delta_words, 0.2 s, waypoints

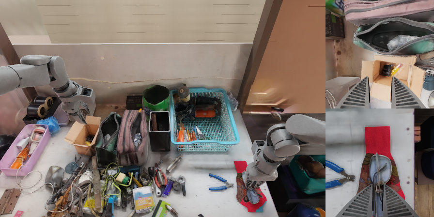R 366 841 424, 1 100 6, 100 -1 -4, 19. L -357 684 676, 3 96 27, -7 27 -96, 47. Camera 883, 0 68 73, 100 0 0

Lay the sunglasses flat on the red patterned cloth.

R right 1 down 5 away 2 tipaway 0 close 7 L right 13 up 2 near 4 ccw 2 tipright 1 open 1
